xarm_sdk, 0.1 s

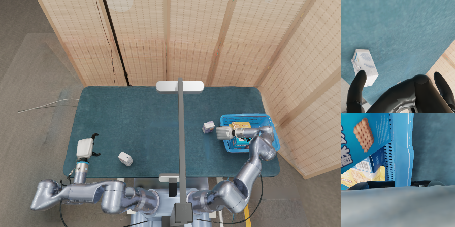R 442 -338 85, 23 -34 -91, -5 93 -36, 2, tips -14 99 104, -33 109 130, -34 78 85, -47 79 69, -62 78 62. L 305 436 175, 45 -53 -72, 88 13 45, 99, tips 27 72 135, 37 157 132, 37 79 83, 48 81 66, 63 81 57. Camera -105 22 1256, 51 0 -86, 2 -100 2
right.set_servo_cartesian([441.6, -338.5, 84.9, -158.4, 11.3, -172.3])
right.set_gripper_position(19)
right.move_thumb(-14.0, 98.6, 103.9)
right.move_index(-32.5, 109.4, 129.7)
right.move_middle(-34.4, 78.0, 85.5)
right.move_ring(-46.5, 79.2, 69.4)
right.move_little(-62.0, 78.4, 62.0)
left.set_servo_cartesian([304.8, 435.8, 175.1, 148.1, 31.8, 80.3])
left.set_gripper_position(850)
left.move_thumb(27.4, 72.3, 134.7)
left.move_index(37.0, 157.4, 132.2)
left.move_middle(37.4, 79.0, 83.2)
left.move_ring(47.7, 81.1, 65.6)
left.move_little(63.1, 81.5, 56.9)

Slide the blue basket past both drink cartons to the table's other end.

right.set_servo_cartesian([435.5, -339.2, 85.9, -158.4, 11.3, -171.0])
right.set_gripper_position(0)
right.move_thumb(-14.2, 98.6, 104.2)
right.move_index(-32.6, 109.7, 129.9)
